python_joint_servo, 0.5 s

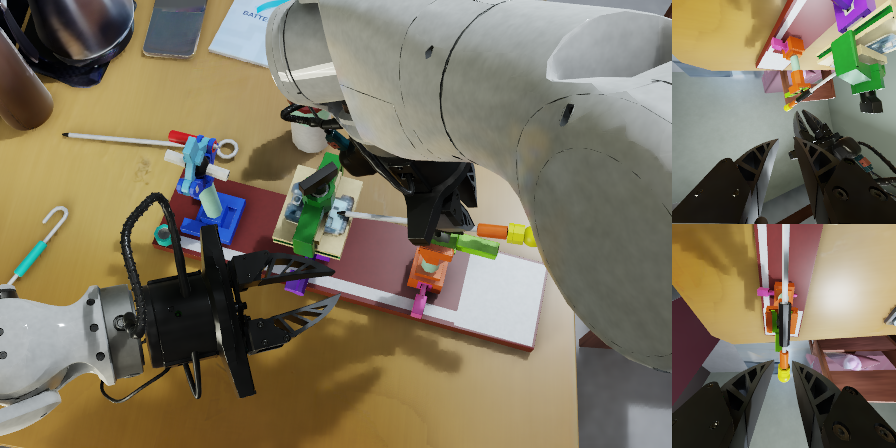R joints 35 -113 -68 -74 84 51 61, 398 -59 202, -7 -48 -87, 99 -12 -1, 22. L joints 23 -2 21 -128 136 24 12, 298 75 225, 38 -90 -21, 92 35 17, 29. Camera 92 42 834, 40 4 -91, 11 -99 0
right.servo_j([0.615, -1.975, -1.182, -1.299, 1.472, 0.885, 1.066])
right.gripper.move(0.022)
left.servo_j([0.396, -0.032, 0.366, -2.239, 2.372, 0.414, 0.211])
left.gripper.move(0.029)

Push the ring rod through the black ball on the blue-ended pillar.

right.servo_j([0.615, -1.973, -1.181, -1.298, 1.470, 0.887, 1.066])
left.servo_j([0.245, -0.026, 0.222, -2.121, 2.318, 0.272, 0.505])
left.gripper.move(0.022)
